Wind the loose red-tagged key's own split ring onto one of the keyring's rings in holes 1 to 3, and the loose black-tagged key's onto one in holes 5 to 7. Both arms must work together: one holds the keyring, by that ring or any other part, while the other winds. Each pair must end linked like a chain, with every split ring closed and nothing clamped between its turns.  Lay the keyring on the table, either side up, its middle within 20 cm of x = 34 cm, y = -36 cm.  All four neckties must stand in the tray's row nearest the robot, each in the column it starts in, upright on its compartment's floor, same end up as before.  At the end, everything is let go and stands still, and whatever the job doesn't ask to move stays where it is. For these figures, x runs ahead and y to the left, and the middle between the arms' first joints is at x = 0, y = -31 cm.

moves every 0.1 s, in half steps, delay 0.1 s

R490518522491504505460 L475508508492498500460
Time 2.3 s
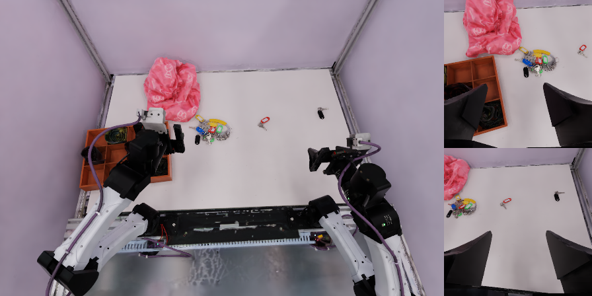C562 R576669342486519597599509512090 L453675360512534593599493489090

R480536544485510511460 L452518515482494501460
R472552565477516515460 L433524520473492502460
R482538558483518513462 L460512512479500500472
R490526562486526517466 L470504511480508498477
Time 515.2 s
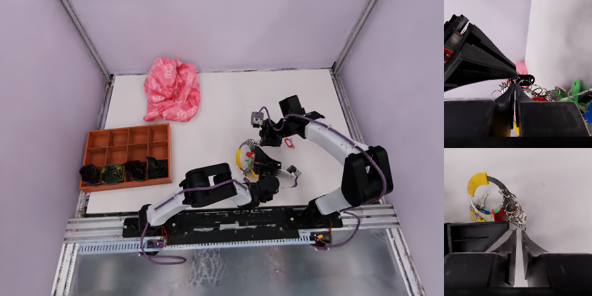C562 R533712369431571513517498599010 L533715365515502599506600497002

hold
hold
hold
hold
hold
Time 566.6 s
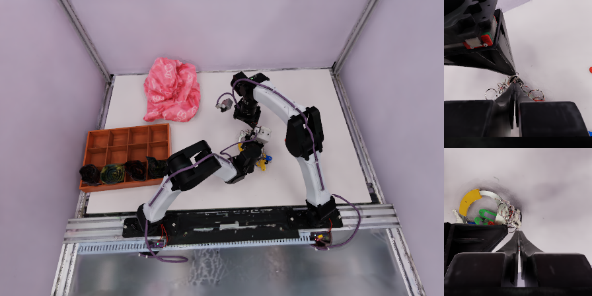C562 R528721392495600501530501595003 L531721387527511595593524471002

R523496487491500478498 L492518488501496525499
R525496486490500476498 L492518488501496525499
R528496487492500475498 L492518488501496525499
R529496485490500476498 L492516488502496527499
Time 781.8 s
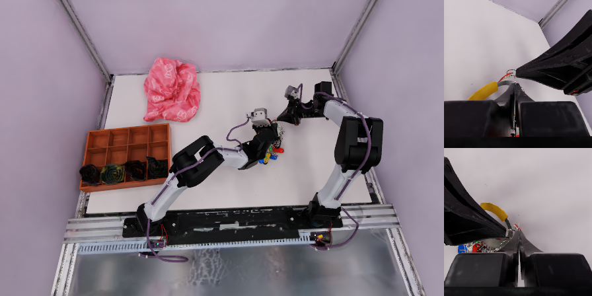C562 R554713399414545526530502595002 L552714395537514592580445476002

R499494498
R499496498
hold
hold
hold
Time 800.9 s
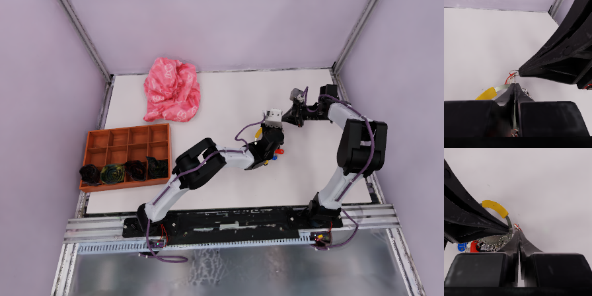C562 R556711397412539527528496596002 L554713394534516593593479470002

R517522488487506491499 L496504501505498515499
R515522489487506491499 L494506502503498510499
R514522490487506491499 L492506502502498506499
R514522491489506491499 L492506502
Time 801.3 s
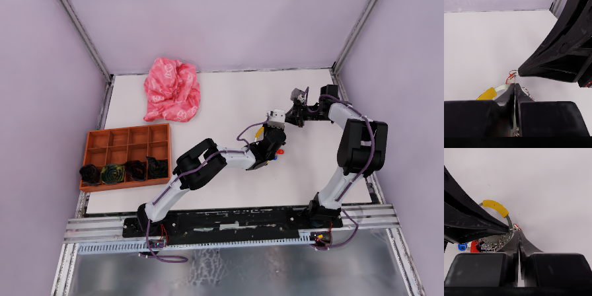C562 R557711397412539527528496596002 L555713393533516593594484469002

R514522491489506491499 L492506502
R514522491489506491499 L492506502
R514522491489506491499 L492506502
R514522491489506491499 L492506502
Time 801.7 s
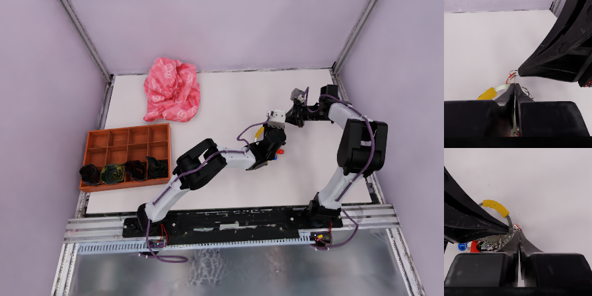C562 R557711397412539527528496596002 L555713393533516593594485469002

R514522491487506491499 L492506502
R514522491487506491499 L492506502
R514522491487506491499 L492506502
R514522491487506491499 L494506502
R514522491487506491499 L492506502
R516522491487506491499 L494506502500498506499
R518524490487506491499 L494506502501498510499
R518524490487506491499 L495506504502498514499
R518524490487506491499 L495506504503498518499
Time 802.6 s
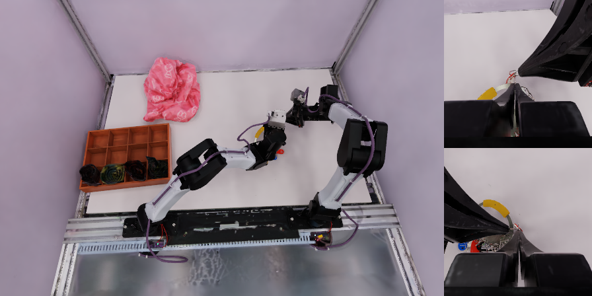C562 R556711396412538527527496596002 L555713393533516593594487469002

R517524488486506490499 L495506504502498514499
R517524488484508490499 L495504504502498512499
R515524489484508490499 L495506504500498508499
R515524489484508490499 L495506504500498506499
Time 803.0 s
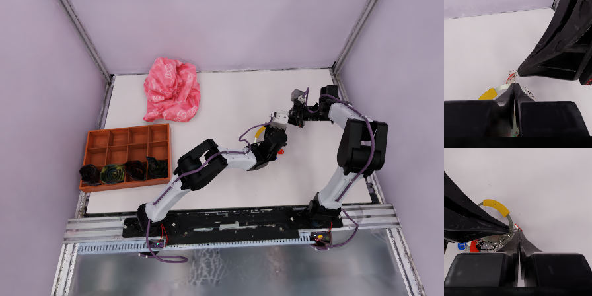C562 R557711396412538527527495596002 L555713393532515593595492469002

R515524489484508490499 L495506504
R515524489484508490499 L495506504
R515524489484508490499 L495506504
R515524489484508490499 L495506504
R516524491484508490499 L495506504
R515524489484508490499 L495506504
R515524489484508490499 L495506504
R515524489484508490499 L495506504
R516524491484508490499 L495506504
R517524488484508490499 L495506504499498509499
R519524488484508490499 L495506504500498513499
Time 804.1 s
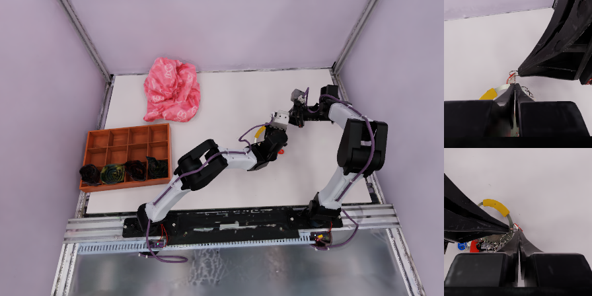C562 R557711396412538527527495596002 L555713393532515594595493469002

R521526487484508490499 L495506504501498516499
R521526487484508490499 L495506504502498520499
R521526487484506490499 L495508504501498518499
R519526488484506490499 L493508504500498515499
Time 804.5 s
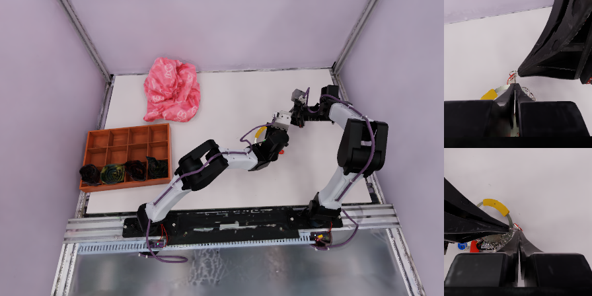C562 R557711396411538527527495596002 L556713393531515594595498469002

R517526488484508490499 L493508504499498511499
R517526488484508490499 L491508505499498509499
R517526488484508490499 L491508505498498507499
R517526488484508490499 L491508505498498507499
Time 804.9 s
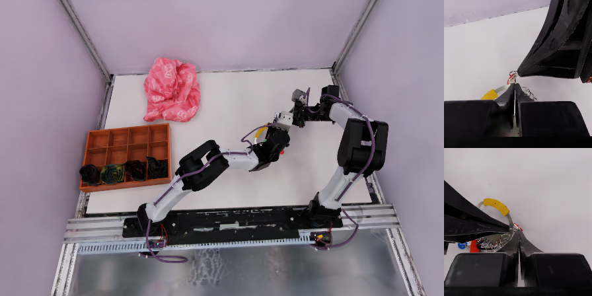C562 R557711396411538527527495596002 L556713393531515594595500469002

R517526488484508490499 L491510505498498507499
R517526488484508490499 L491510505498498507499
R517526488484508490499 L491508505497498505499
R517528488484508490499 L491508505497498505499
R517526488484508490499 L491510505497498505499
R518528490484508490499 L491508505497498505499
R517528488484508490499 L491510505497498505499
R516526491482508481499 L491508505499498509499
R516522491480508470499 L493510504500498513499
R516522491478508463499 L493508504500498515499
R517520493476510457499 L491512505501498516499
R519520492477510453499 L490514503500498519499
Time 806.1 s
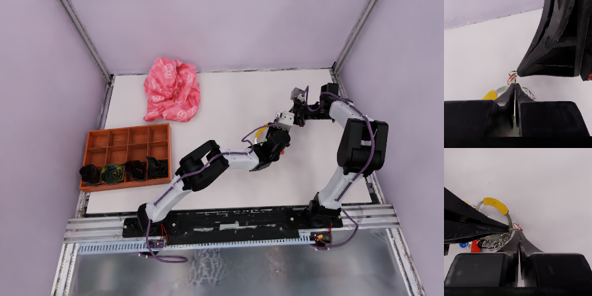C562 R557710397414544525526496596002 L556712393530514594595503469002

R520520492477510451499 L492514502500500519499
R524518490477512451499 L496514499500500521499
R526520488474512449499 L496516499500500521499
R528520487474514449499 L497520497498502521499
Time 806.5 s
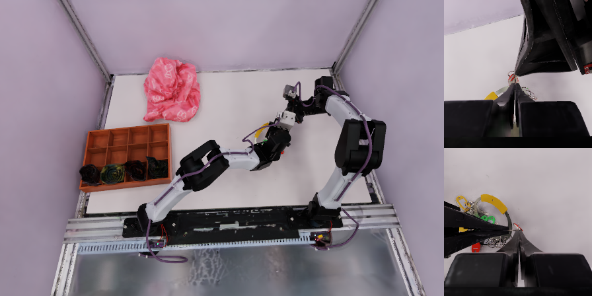C562 R555710398422557523525495597002 L555711394528513595595508470002

R529520487474514449499 L497524497499502523499
R529522485475514451499 L497528497497502524499
R531522484475514451499 L496530495497502526499
R533522484477514459499 L498530494496502522499
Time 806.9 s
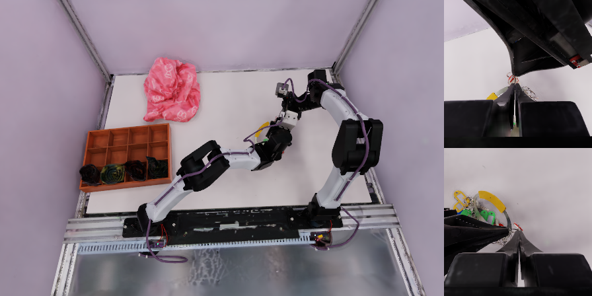C562 R555709399431570521525496597002 L555710395527512596595512472002

R534522481479514467499 L498530492496504520499
R536522481482512474499 L498530492495504518499
R536522481483512478499 L498530492495504516499
R535522483485512479499 L496530495494504514499
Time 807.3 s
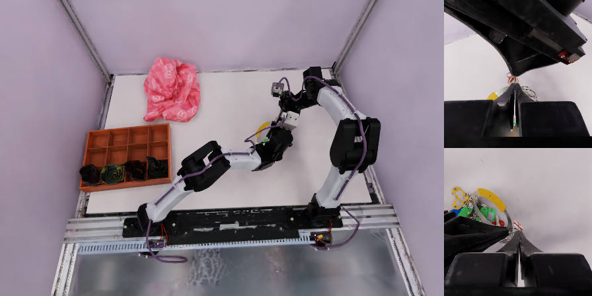C562 R554709398435574520526497597002 L556710394527512596595515472002

R535520483485512479499 L495530497493502512499
R533518486487512479499 L495528497493502512499
R533518486488512481499 L495526497495502510499
R533518486488510481499 L495526497495502510499
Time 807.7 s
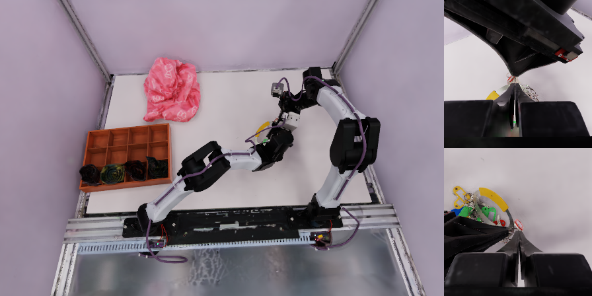C562 R554710398436574519526498597002 L556711394527513595594517471002

R533516486488510481499 L496522499496502507499
R533516486488510481499 L496522499496502507499
R534512488490510480499 L496520499495502506499
R534510488490510482499 L496516499
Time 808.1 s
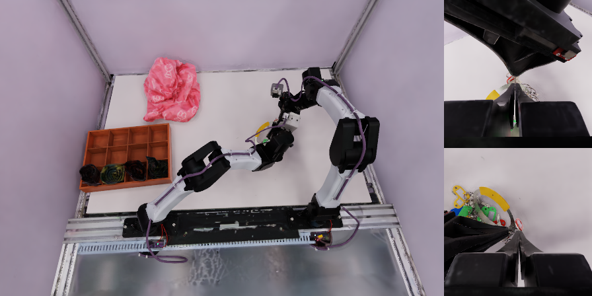C562 R555711398436575518526499597002 L556712394528514595594518470002

R532510488490510482499 L494514500
R532508488492510481499 L494514500
R530508489493510483499 L494512500
R531506491493510483499 L494512502
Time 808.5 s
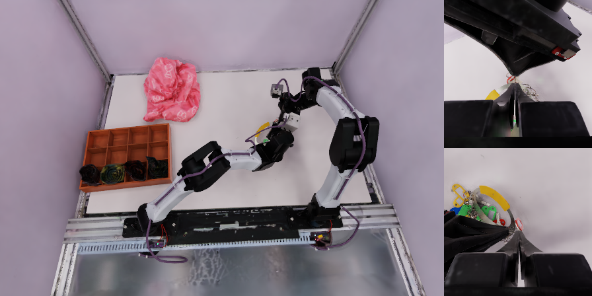C562 R555711397437575518526499596002 L556712393528515595593519469002

R531506491493510483499 L494510502
R528506489493510483499 L492510502
R526506490493508485499 L492510502
R526504490493508485499 L492508502
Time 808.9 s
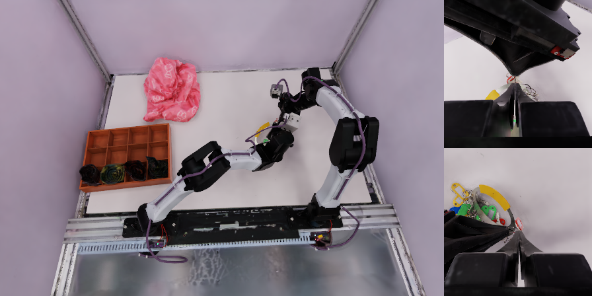C562 R555711397438576518527500596002 L556712393529515594593519468002

R526504490493508485499 L492508502
R524504490493508485499 L492508502
R524504490493508485499 L492508502
R524504490494508487499 L492508502
R524504490494508487499 L492508502
R524504490494508487499 L492508502
R524504490494508487499 L492508502
R524504490494508487499 L492508502
R524504490494508487499 L492508502
R520504492494508487499 L490508503496496487499
R519502494494508487499 L490506503491496471499
R515502495494508487499 L489506504487496458499
R515500500496508487499 L487502504483498451499
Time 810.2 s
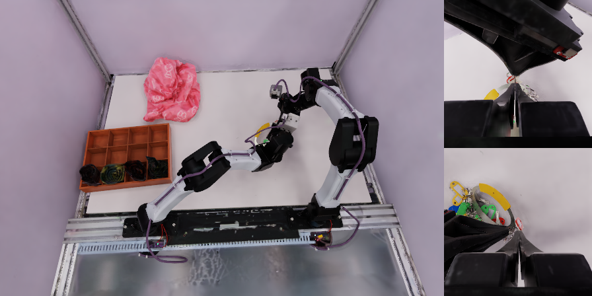C562 R555713397440578516527501596002 L556714393529515594594511469002

R509492503497508490499 L488496508482500447499
R509486508501506491499 L486488510481500445499
R508482512502506493499 L486484510481500443499
R506478513504506493499 L486484510480498441499
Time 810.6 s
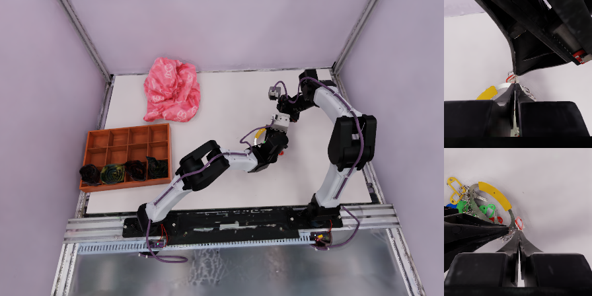C562 R555715396441579515528503596002 L555716392533516593594487469002

R503476516505506494499 L488482510482498441499
R503474516505506494499 L490480509482498441499
R503474516505506494499 L492480509486500454499
R504474513505506496499 L494478508490500467499
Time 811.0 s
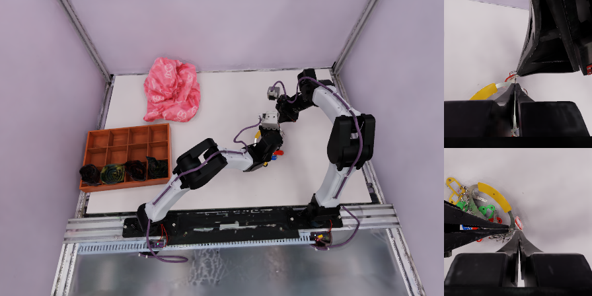C562 R555715397442580514528503596002 L554716393535515592589463473002

R505472511505506496499 L495478506494502481499
R505472511505506496499 L497478503496502489499
R504472511505506496499 L497478503499502490499
R503472510506506498499 L495478504500502492499
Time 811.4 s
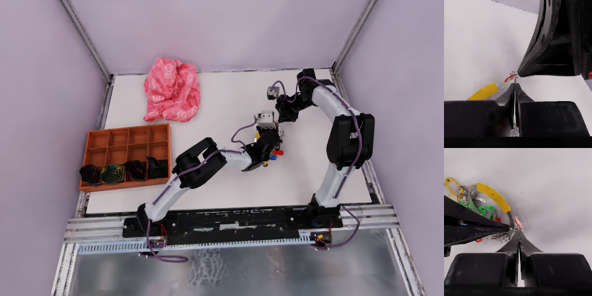C562 R555715397443581515529503596002 L554716394536515592587458474002

R503472510506504498499 L495478504498502492499
R503476510506502498499 L494482502
R504480507506502498499 L496486501
R504486505506500498499 L499492498
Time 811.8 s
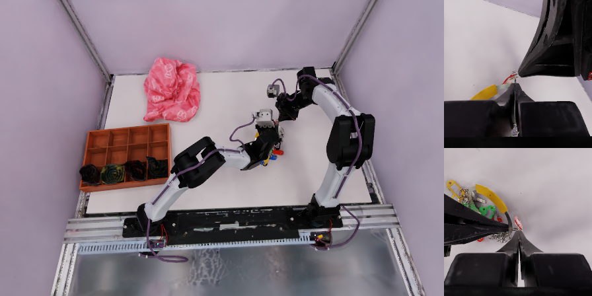C562 R555713398443581515531504595002 L553714394537514592585454473002

R506492505506500498499
R506494505506500498499
R506494505506500498499
R503496503
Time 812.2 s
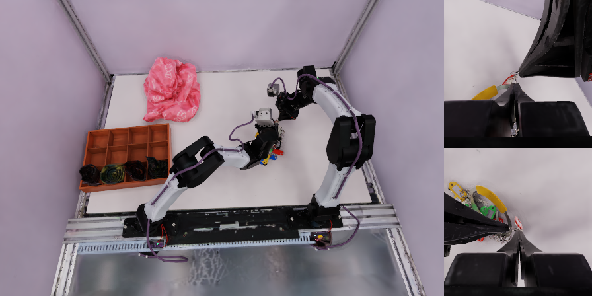C562 R555712398443581516531503595002 L553713394537514592584453473002

L499506498
R501502504 L499508498
R501504504 L499508498
R501504504 L499508498
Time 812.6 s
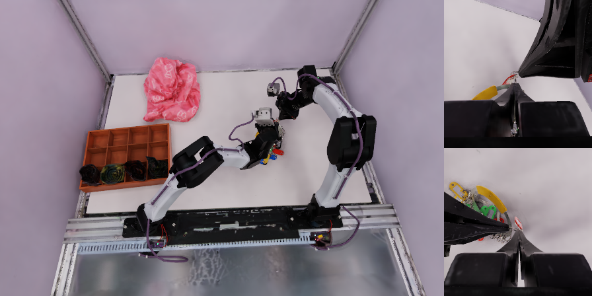C562 R555711398444581517531502595002 L553712394537514592584453473002

R501504504 L499508498
R501502504 L499508498
R501502504 L500506500
R501500504 L500506500
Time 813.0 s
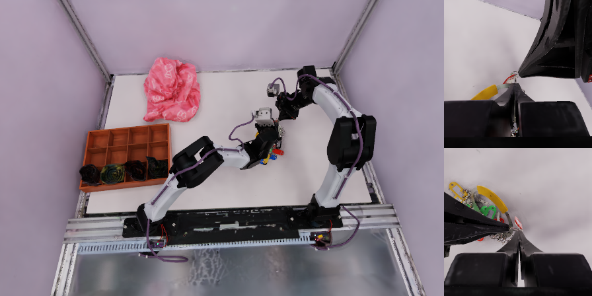C562 R555712397444581517530502595002 L553713394537515592585454473002

L502504499
R501500504 L502504499
R501500504 L500504500
R501500504498500486499 L500504500501498504499
R501500504494500475499 L500504500502498506499
R501498504491500463499 L502504499502498508499
R506500505485502457499 L500504500503498510499
R507508502482504453499 L499510498504500511499
R508512500480506454499 L499516496502500514499
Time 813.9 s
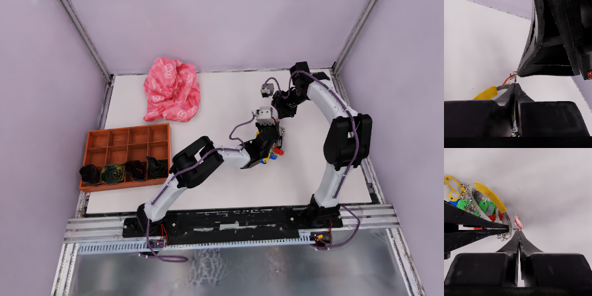C562 R554710398459590514527498596002 L553711395536513592585455473002

R510512497479508452499 L500516494502502514499
R513510496479508452499 L502516493502500514499
R515510493478510450499 L502516493502502514499
R519510492480510450499 L504516493500502515499
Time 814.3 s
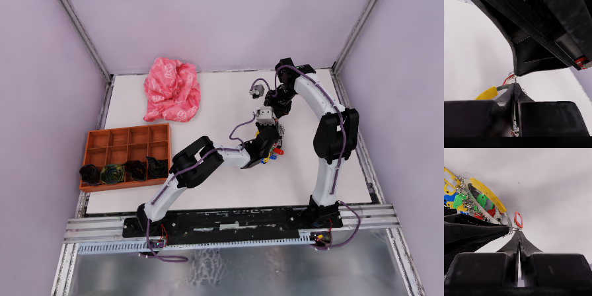C562 R552711399477597507526499596002 L553711395535513593587458473002

R522510491480510448499 L506516492500502515499
R524510490481508445499 L506516492500502515499
R526508488482508455499 L506516492500502513499
R528508487488508466499 L505516490499502511499
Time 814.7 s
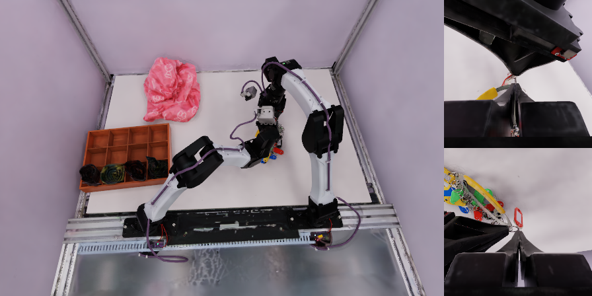C562 R551711399496600502527500596002 L553711395535514593588461473002

R529506487491508478499 L507516489500502508499
R529504487492508481499 L507514489500502506499
R529504487490506482499 L508514491
R528504489491506484499 L506514492
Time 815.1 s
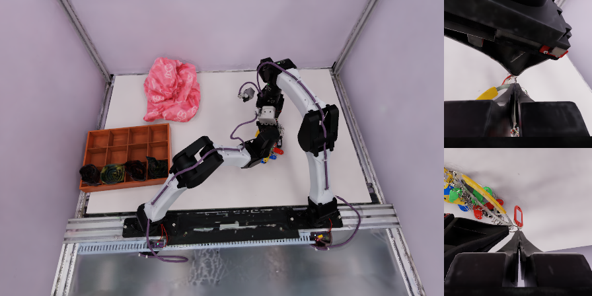C562 R552711399499600501528500596002 L553711395535514593588463472002

R526506490493504485499 L503514495
R519508494494504487499 L499518498
R516506497497502490499 L496516501
R515506500498500492499 L495516504
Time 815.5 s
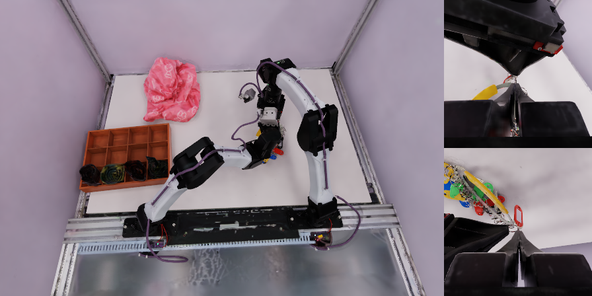C562 R553712398503600498531501595002 L555711394536514592588463471002

R513502500498500494499 L493512504
R513498500 L493506504
R511496501 L493506504
R497498503
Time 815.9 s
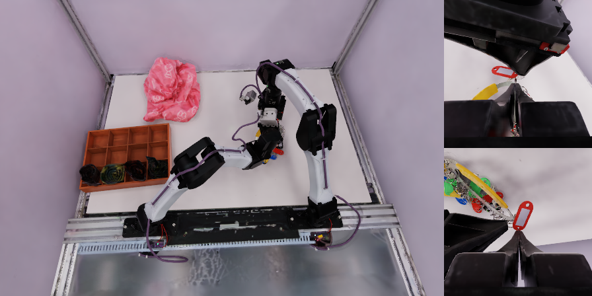C562 R555712398507600497531501595002 L554712394535515593589464472002

R497498503
R497498503
R497498503
R497498503
R497498503
R497498503
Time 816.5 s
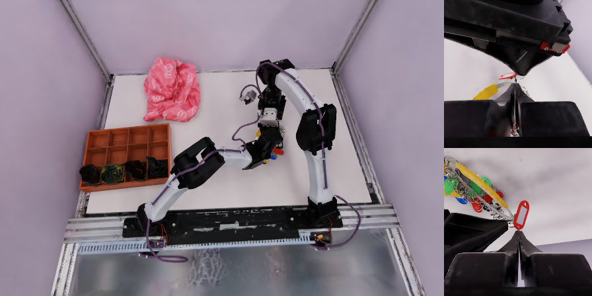C562 R555712397507600497531501595002 L554712394535514593589464472002

R497500503 L498504501
R497500503 L498504501
R497500503 L498504501
R497500503 L498504501
R497500503 L500504500
R496500501 L498504499
R496500501 L498504499
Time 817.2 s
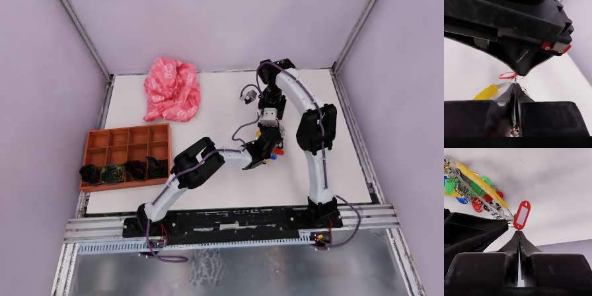C562 R555712397506600496531502595002 L554712394535514592589464472002

R496500501 L498504499
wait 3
L501502498503500516499
R499500502 L503502497507500531499
R499502502 L504502499512500545499
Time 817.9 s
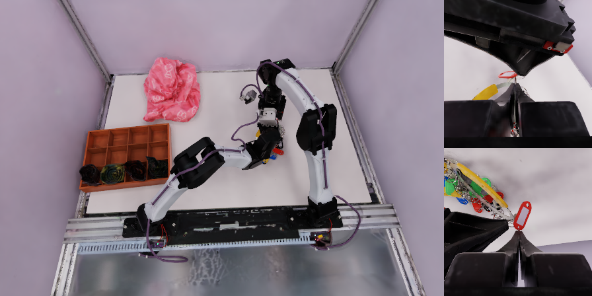C562 R555712398506600496531502595002 L554712394535514593589465471002

L506500498516498554499
L507502496518498557499
R501502498 L508500491520496559499
R502502493 L509500489521496561499
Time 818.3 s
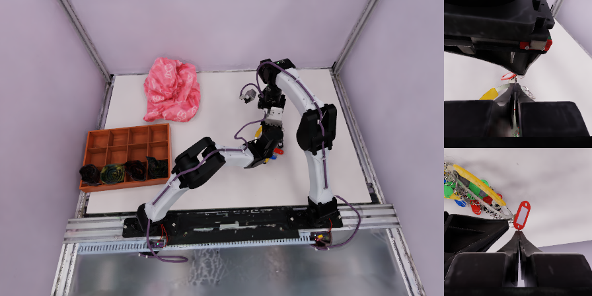C562 R554713399505600498531500595002 L554713395533516593594487469002

R502502493 L509500487521496561499
R502502493 L507498488521496561499
R501500496 L507496488521496561499
R501500496 L507494489521496561499
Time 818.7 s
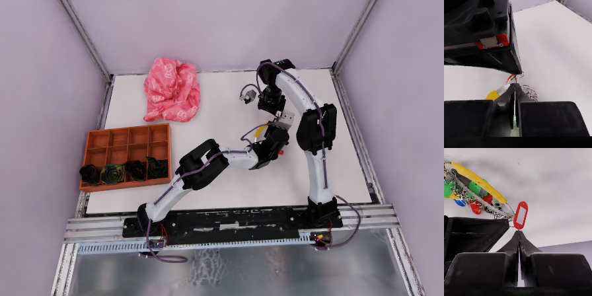C562 R555713398505600497530501595002 L555714395530516594594514468002

R499500498 L505494490521496561499
R499502498 L505494490520496559499
L505494490520496559499
L505494490520494559499
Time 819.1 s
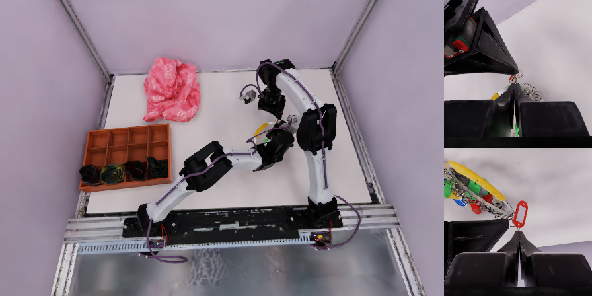C562 R555713398505600497530501595002 L555714395527515595586540469002

L507494489519494557499
L505494488515496543499
L505492488511496528499
L505492488507498515499
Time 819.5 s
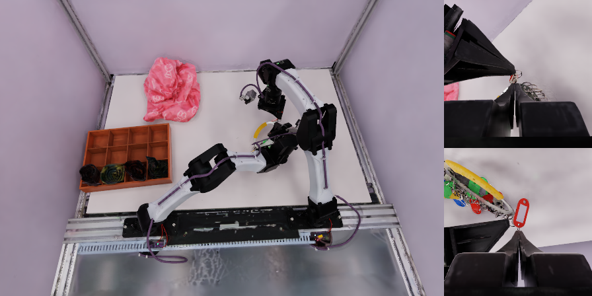C562 R555713398505600498530501595002 L555715395524514596576560473002

L505492490505496509499
L507492489504496505499
L507492489505496503499
L507492489
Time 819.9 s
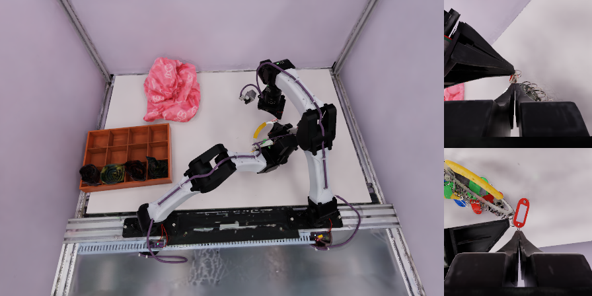C562 R555713398505600497530501595002 L555715395523514596573563474002

L505492490
L504492493
L505492494
R499504504 L503494497
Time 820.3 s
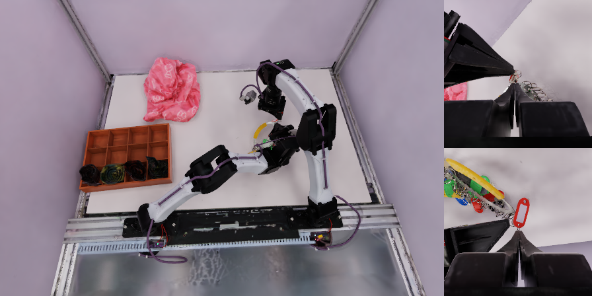C562 R555713397506600496531502595002 L556715394522513597572564475002

R498502507 L502494499
R498502507 L502494499
R498502507 L502492501
R498502507 L502492501
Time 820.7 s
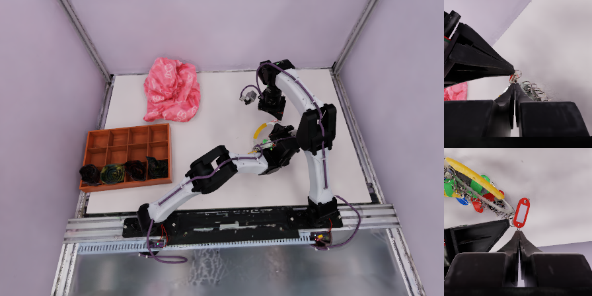C562 R555713397506600496531502595002 L556715393521513597573564476002

R498502507 L502494501
R498502507 L502494501
R498502507 L502492501
R498502507 L502494501
R498502507 L502494501
R497500505 L502494501501500502499
R499500502 L502494501502500508499
R498500501 L504494501504500511499
R498498499 L504494499505500515499
R497492497 L504492499506502513499
R497488497 L503490497505502509499
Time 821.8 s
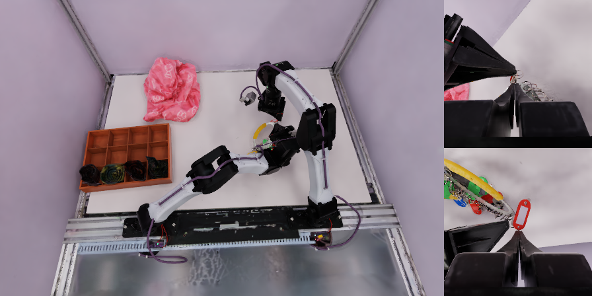C562 R555715397506600496531502595002 L556716394520513597570568477002

R497486497 L503486497504502505499
R497486497 L504486499
R497486497 L504486499
R499486496 L504488499
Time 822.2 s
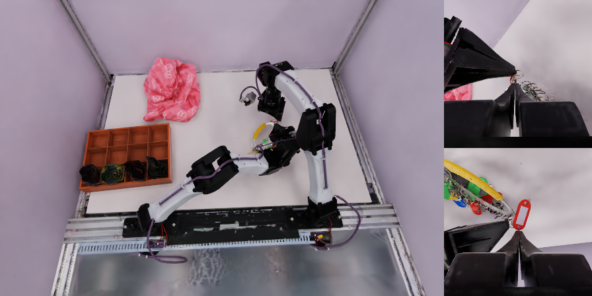C562 R555715397506600496531502595002 L556716394520513597568570477002

R499488496 L506488498
R499490496 L506490498
R499492496 L506492498
R499496496 L506496498
